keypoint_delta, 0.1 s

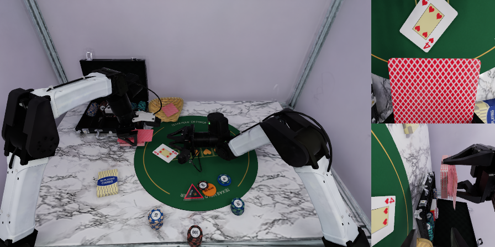R -47 554 548, -98 14 11, -14 -99 6, 34. L -180 538 546, 18 98 0, 2 -1 -100, 63. Camera 637, 1 65 76, 100 -1 0

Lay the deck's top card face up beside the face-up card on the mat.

R483497516488471468503460463 L498500501500499506499499496
